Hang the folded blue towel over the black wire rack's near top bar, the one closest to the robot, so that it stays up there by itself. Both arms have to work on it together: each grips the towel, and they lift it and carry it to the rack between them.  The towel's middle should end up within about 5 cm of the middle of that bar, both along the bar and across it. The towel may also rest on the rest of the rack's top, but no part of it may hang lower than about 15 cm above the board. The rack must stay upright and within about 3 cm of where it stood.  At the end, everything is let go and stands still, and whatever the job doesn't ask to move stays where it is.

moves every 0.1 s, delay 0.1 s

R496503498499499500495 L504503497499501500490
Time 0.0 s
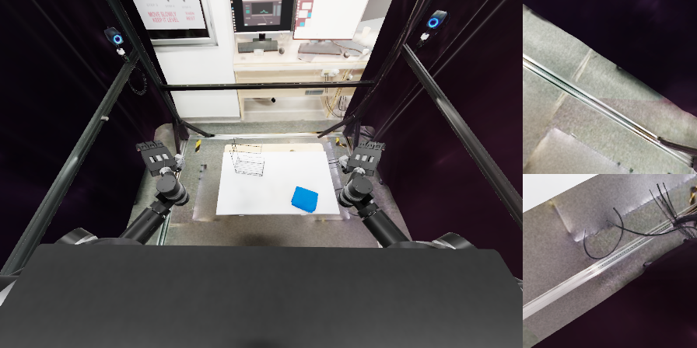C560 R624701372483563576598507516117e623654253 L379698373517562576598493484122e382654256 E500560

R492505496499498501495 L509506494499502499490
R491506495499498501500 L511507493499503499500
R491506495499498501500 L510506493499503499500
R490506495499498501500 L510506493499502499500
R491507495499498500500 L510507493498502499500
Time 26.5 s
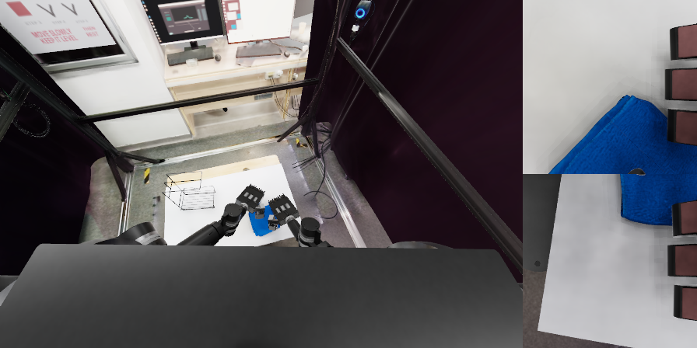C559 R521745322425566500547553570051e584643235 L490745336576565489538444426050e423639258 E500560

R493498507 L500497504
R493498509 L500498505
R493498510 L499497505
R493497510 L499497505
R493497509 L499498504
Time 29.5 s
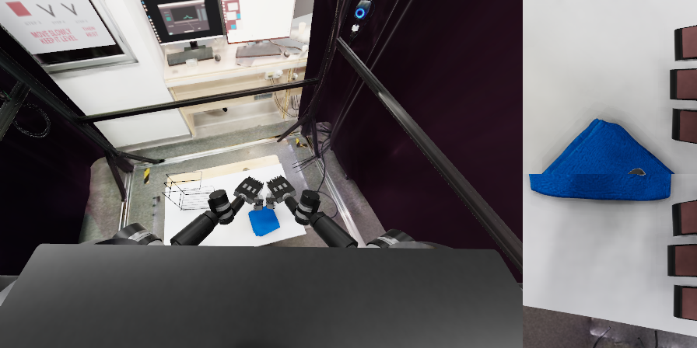C559 R518738347425566500547554570051e580638258 L489739345575565490538444426055e422638261 E500560

R495501498 L499500501
R496501499 L499500501
R496501499 L500500501
R496501499 L500499502
R496501498
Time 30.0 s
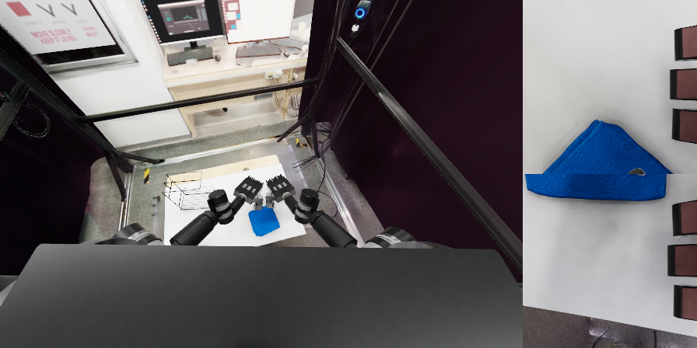C559 R518738348425566500547554570051e580637259 L488739346575565489538444426055e421638261 E500560

R496501497 Le495502503
R497502497e504502502 Le495502503
R496502496e504502502
R497502497
R497502497
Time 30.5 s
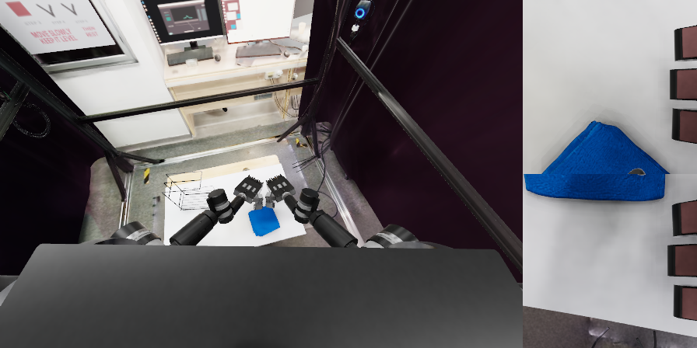C559 R517738348425566500547554570051e580637260 L488738346575565490538444426055e421638262 E500560

R498501498
R499501498
hold
hold
hold
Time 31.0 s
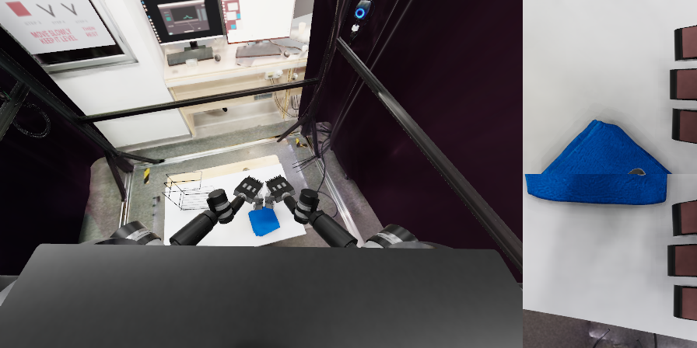C559 R517738347424565500547554570051e580637260 L489738346575565489538444426055e420638262 E500560

hold
R499502497 L499503494
R498505493500499500500 L498505489500499500500
R498506492 L498506487
R498505492500498499500 L498506487500499501500
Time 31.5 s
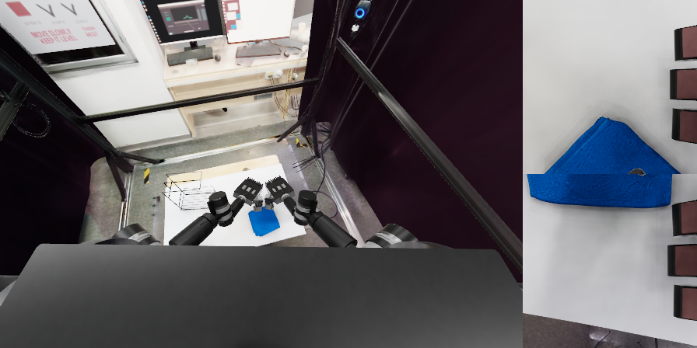C559 R516739345424565499546555570051e581638260 L488739343576564490538444427055e420639259 E500560

R498505492 L498506487500498500500
R498505492500498500500 L499505487500498500500
R498505492501497500500 L498506487
R498506492 L498506487500499500500
R499506492500498499500 L498506487
